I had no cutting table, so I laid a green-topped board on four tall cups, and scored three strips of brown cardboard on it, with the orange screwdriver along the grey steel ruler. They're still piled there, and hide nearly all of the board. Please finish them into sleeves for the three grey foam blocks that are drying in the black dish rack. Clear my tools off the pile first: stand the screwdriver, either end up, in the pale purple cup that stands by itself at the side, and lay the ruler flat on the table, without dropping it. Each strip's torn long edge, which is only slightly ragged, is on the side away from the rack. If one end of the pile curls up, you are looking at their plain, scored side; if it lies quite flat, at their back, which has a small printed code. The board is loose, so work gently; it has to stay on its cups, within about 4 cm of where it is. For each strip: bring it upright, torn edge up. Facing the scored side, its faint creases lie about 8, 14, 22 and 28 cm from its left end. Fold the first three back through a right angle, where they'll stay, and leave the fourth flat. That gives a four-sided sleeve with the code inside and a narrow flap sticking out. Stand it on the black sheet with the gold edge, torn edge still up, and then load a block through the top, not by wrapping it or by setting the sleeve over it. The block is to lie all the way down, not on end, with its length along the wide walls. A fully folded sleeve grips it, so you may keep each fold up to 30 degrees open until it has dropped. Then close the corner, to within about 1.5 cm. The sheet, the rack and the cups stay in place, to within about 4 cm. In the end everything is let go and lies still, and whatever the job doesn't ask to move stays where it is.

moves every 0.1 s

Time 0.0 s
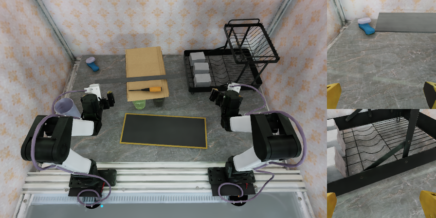C561 R580692382522541589596509472096 L419689380485536592599501516096

L501494486500500500493
L501488472500500500493
L501487473
L502481473501500500492
L503484471499500500492
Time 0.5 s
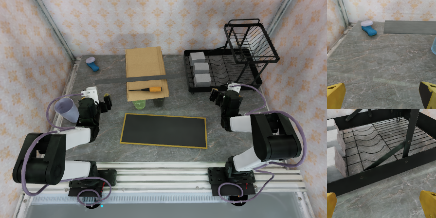C561 R580692382522541589596509472096 L419684372485534593599500516084

L505481470496507502495
L505476476494514503500
L508476485490520505500
L512473491488525506500
L519467495489530506500
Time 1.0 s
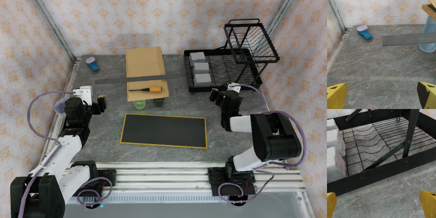C561 R580692382522541589596509472096 L419672365497538593600504502081

L521466493490532505500
L523472494490533505500
L525475494491533505500
L526482498491534505500
L525488500491533504500
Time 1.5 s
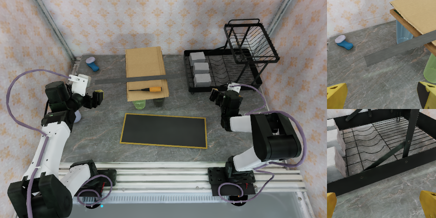C561 R580692382522541589596509472096 L423660367524548584594508468081

L524491503492533504500
L524491504493533504500
L524492506494532504500
L523493506494532504500
L522496506494532503500
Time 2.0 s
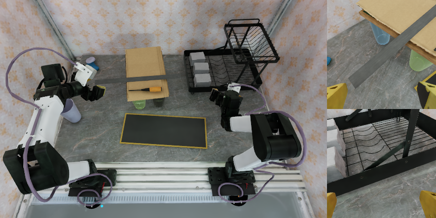C561 R580692382522541589596509472096 L429658373548558566577509437081

L523497506494532503500
L523499505493531502500
L523499503493531502500
L526499502492532501500
L526500500492532501500
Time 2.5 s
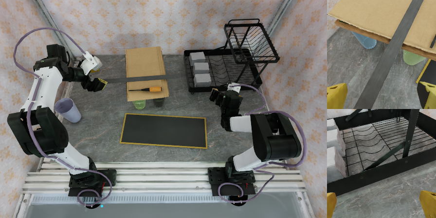C561 R580692382522541589596509472096 L433658382561566543551509414081

L525503499492531500494
L523505496492528500494
L520505491492523499500
L517505488493519498486
L515505488494515498486
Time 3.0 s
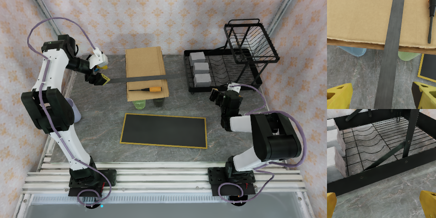C561 R580692382522541589596509472096 L437661387567571523525509403066

L513504490495513498493
L512505492495511498500
L511505494496511498500
L510506494495510498500
L510505494495509498500
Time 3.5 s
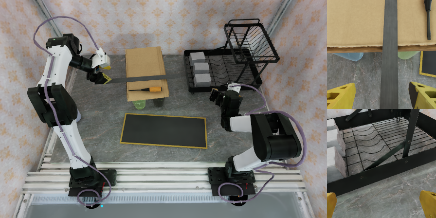C561 R580692382522541589596509472096 L439663388568572516513510401062

L509504491494507498500
L508502489494505498500
L507500489494503497500
L506500490494502497500
L506500490495502497500
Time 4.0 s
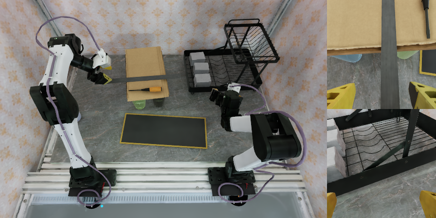C561 R580692382522541589596509472096 L440664388568572514510510401062

L506500490495502497500
L506500491495502497500
L506500493495501497500
L505499496497501498500
L503498498
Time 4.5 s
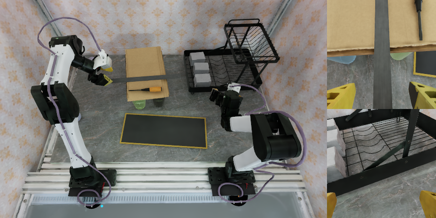C561 R580692382522541589596509472096 L441664386569572510508505400062

L502497499
L501498500
hold
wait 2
L506508503498500500500
L511515504496500500500
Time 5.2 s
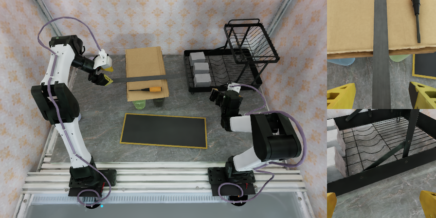C561 R580692382522541589596509472096 L442664386570571508508504400062

L515519505494500499500
L514521507494499500500
L508518507495498500500
L505515507498497500495
L504513506499497500495
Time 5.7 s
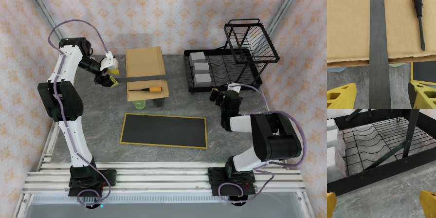C561 R580692382522541589596509472096 L447669386570571503506498400059

L505513505
L506511505500498500495
L507509505501498500495
L506508505
L505507504
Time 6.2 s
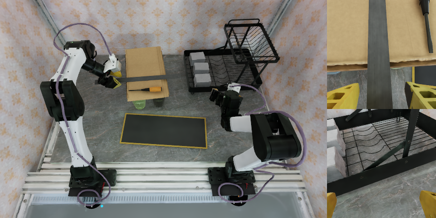C561 R580692382522541589596509472096 L450673386571571502506497400053

L502503504501497501500
L501501504502497501500
L500499503502498501500
L500499503
L499498502
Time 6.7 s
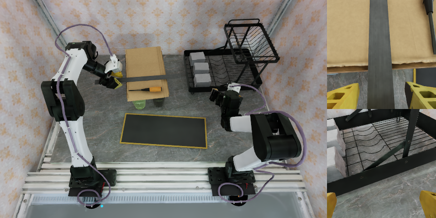C561 R580692382522541589596509472096 L450674387571571502506496400053

L499498502
L499498502
L499497501
L499495501
L499495500
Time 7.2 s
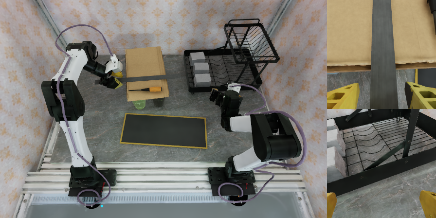C561 R580692382522541589596509472096 L450675388570571503508497400053

L499495499
L500496499
L499498499
hold
L499503500
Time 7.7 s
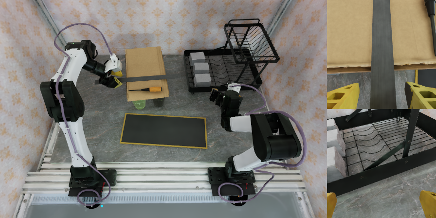C561 R580692382522541589596509472096 L450673388570571504508499400053

L499503500
L500502500
hold
hold
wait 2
L500501500499500500465
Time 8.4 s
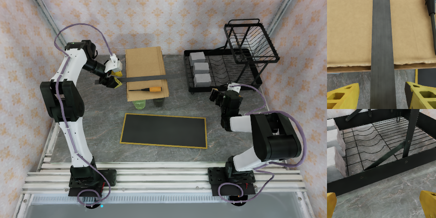C561 R580692382522541589596509472096 L450673387570571504508498400045

L500501500499500500465
L500501500499500500482
L500501500499500500491
L500501500499500500491
L500501500500500500491
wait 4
L496488500501500500490
L492474500504500500490
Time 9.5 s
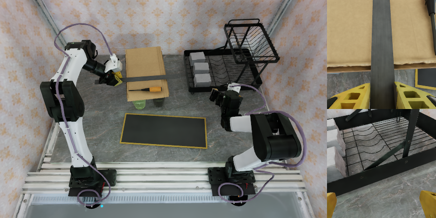C561 R580692382522541589596509472096 L450673388569572505508499400027

L489464499505500500490
L488459498506500498490
L486467495504492498490
L485476494502484497490
L485481493501477497490
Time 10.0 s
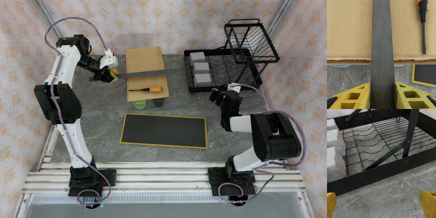C561 R580692382522541589596509472096 L446665386568573510515499401027

L485479500504473497490
L484479507507471498490
L483482511507470498490
L482484513507470498490
L482484514507469498490
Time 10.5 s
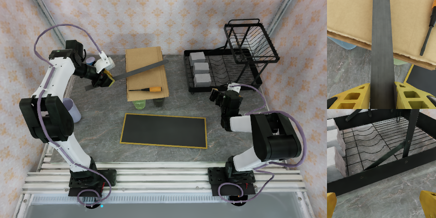C561 R580692382522541589596509472096 L442665381561574529547496412027

L480483514508469499490
L480481514509469499490
L480480515509469499490
L480480515509469499490
L480480515509469500490
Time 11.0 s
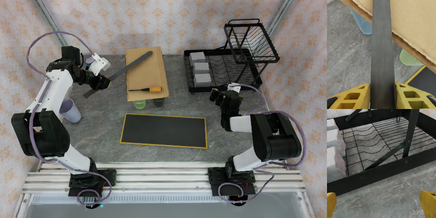C561 R580692382522541589596509472096 L436665380546576546575495435027

L480480514510469500490
L481481513510469501490
L480483512509469501490
L480486512510468501490
L478489511510468501490
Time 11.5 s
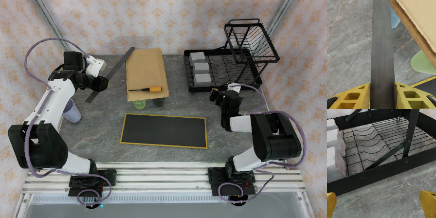C561 R580692382522541589596509472096 L432667379526578557593495464027

L479501509511469502490
L478512508510470502490
L479514508510474502490
L480520509509479502490
L484514516513484502490
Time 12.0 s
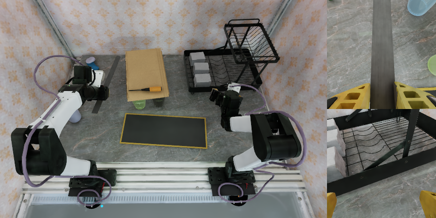C561 R580692382522541589596509472096 L428681374508581558600497491027

L488513521516487502490
L491501523516491502490
L493505525516493502490
L494511526515495502490
L495523524514496502490
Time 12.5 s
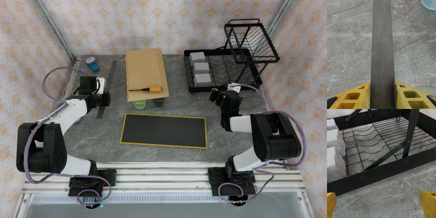C561 R580692382522541589596509472096 L427693374503580560600498498027

L495516522512497502490
L495512524514497502490
L495507527516498502490
L495509526515498502490
L495509522514498502490
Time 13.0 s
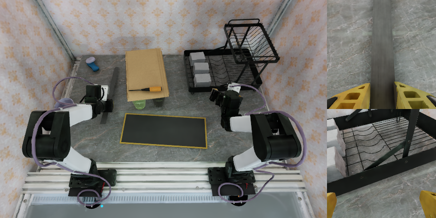C561 R580692382522541589596509472096 L427706375502579561600498498027

L495500521513498502490
L495501517511498502490
L495502515509498502490
L495502514508498502490
L495502512507498502490
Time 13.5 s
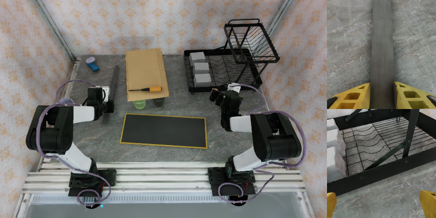C561 R580692382522541589596509472096 L427709377503576565600498498027

L495503509506498502490
L495504508505498502490
L495505507505498502490
L495507506504498502490
L495508505503498502490
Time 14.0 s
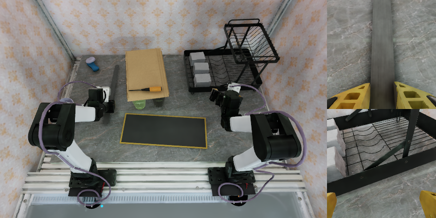C561 R580692382522541589596509472096 L427711378503574567600498498027

L495506504503498502490
L495505503502498502490
L495504502502498502490
L495503501502498502490
L495503501502498502490
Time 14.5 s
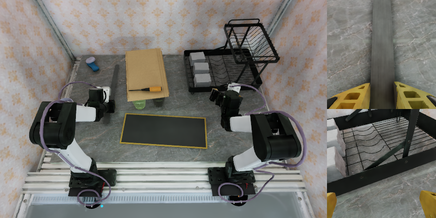C561 R580692382522541589596509472096 L427712379503574568600498498027

L495503501502498502490
L495502502501498502490
L495501502
L496501501
L497501501
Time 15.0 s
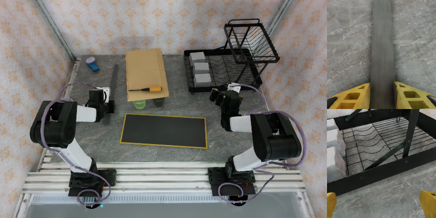C561 R580692382522541589596509472096 L426712379501573568600500499027

L498500501
hold
hold
hold
L500500500500500500526
L500500500500500500526
